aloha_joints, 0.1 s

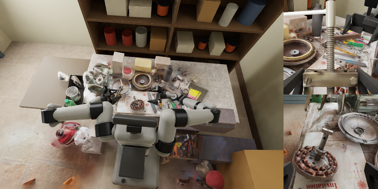R joints -52 62 -84 -98 46 -30 -43, 354 -65 148, 2 95 -31, 100 -2 0, 89. L joints -15 99 -59 -125 59 -43 -33, 333 166 183, 47 -88 -10, -86 -48 16, 64. Camera -199 -32 1178, 48 2 -88, 7 -100 2
[-0.256, 1.727, -1.032, -2.186, 1.030, -0.748, -0.581, 0.71, -0.911, 1.077, -1.465, -1.709, 0.804, -0.523, -0.751, 0.99]

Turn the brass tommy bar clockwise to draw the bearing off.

[-0.299, 1.788, -1.021, -2.196, 1.030, -0.707, -0.620, 0.25, -0.911, 1.077, -1.465, -1.709, 0.804, -0.523, -0.751, 1.00]
